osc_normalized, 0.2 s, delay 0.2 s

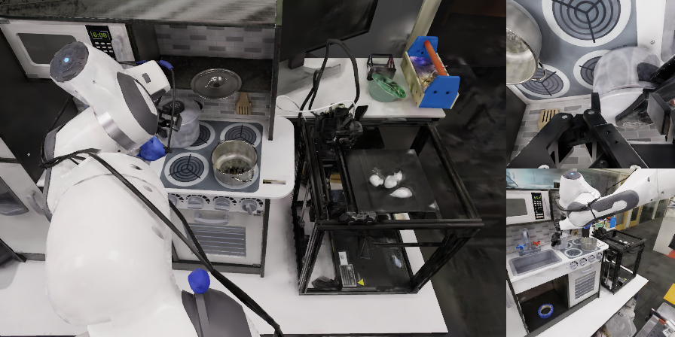R 717 181 659, 51 -16 -85, 28 96 -1, 50. Camera 94 -45 1249, 64 1 -77, 3 -100 1

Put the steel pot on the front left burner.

[-0.055, -0.151, -0.051, 0.004, 0.040, 0.105, -0.13]
